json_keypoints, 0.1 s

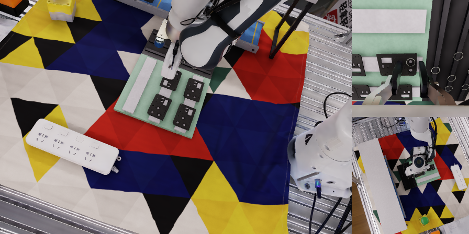R 448 -126 37, 0 0 -100, 1 -100 0, 26. Camera 399 423 743, -1 -49 -87, -94 -30 18
{"arm": {"points": [448.1, -125.9, 156.6, 447.4, -103.1, 36.6, 447.7, -149.4, 36.7]}}

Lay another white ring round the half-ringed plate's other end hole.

{"arm": {"points": [444.6, -137.8, 167.5, 444.0, -114.7, 47.4, 444.3, -161.5, 47.6]}}
